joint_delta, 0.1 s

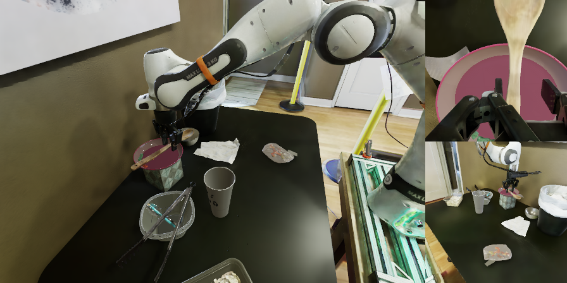R joints 1 50 4 -73 -3 125 -68, 761 46 165, 5 0 -100, -95 31 -4, 50. Camera 359 558 645, 32 -74 -60, -93 -38 -2

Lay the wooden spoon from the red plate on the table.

R497505500498499520493501
